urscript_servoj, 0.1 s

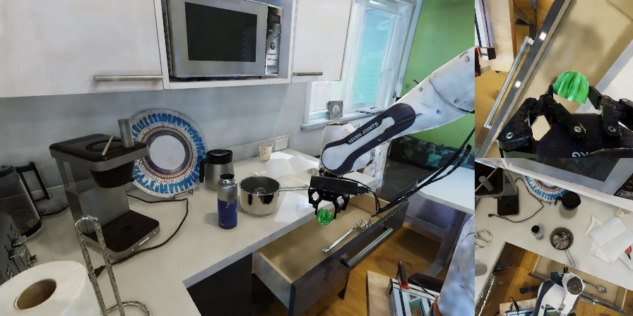R joints -17 -12 -22 -148 -6 136 52, 330 -263 45, -2 2 -100, 100 4 -2, 62. Camera 288 537 551, 43 -83 -36, -89 -46 0
servoj([-0.2994, -0.2173, -0.3802, -2.5894, -0.0969, 2.3681, 0.9103])
rq_move(75)

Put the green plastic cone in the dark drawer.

servoj([-0.2849, -0.1111, -0.4019, -2.6664, -0.0609, 2.5758, 0.8073])
rq_move(192)
